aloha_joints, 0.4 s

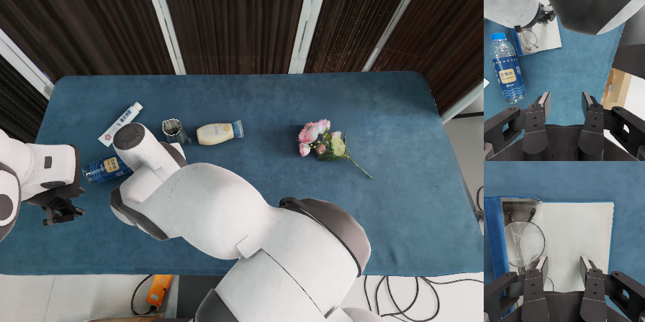R joints 40 41 4 -98 -5 140 69, 488 215 26, 1 1 -100, -92 -38 -1, 40. L joints 8 -30 6 -150 2 121 44, 368 337 274, 1 -1 -100, -98 -21 -1, 40. Camera 205 -24 867, 40 0 -92, 0 -100 0
[0.138, -0.521, 0.097, -2.619, 0.042, 2.107, 0.773, 0.47, 0.695, 0.723, 0.074, -1.713, -0.087, 2.447, 1.210, 0.47]

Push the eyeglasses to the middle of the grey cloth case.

[0.137, -0.416, 0.106, -2.561, 0.036, 2.153, 0.772, 0.47, 0.684, 0.747, 0.086, -1.644, -0.075, 2.385, 1.186, 0.47]
